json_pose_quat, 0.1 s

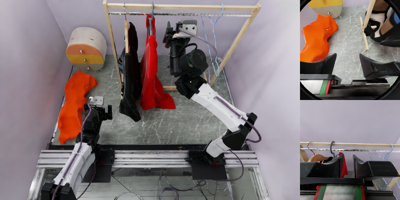R 370 -59 570, 89 5 45, 4 -100 2, 36. L 258 290 103, 95 1 -32, -2 -100 -9, 88. Camera -176 48 949, 50 -4 -86, 0 -100 4
{"right": {"position": [0.370, -0.059, 0.570], "rotation": [0.014, -0.524, -0.019, -0.851], "gripper": 0.036}, "left": {"position": [0.258, 0.290, 0.103], "rotation": [0.032, -0.810, 0.033, -0.584], "gripper": 0.088}}

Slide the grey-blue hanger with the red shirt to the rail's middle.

{"right": {"position": [0.370, -0.051, 0.572], "rotation": [0.006, -0.522, -0.011, -0.853]}}
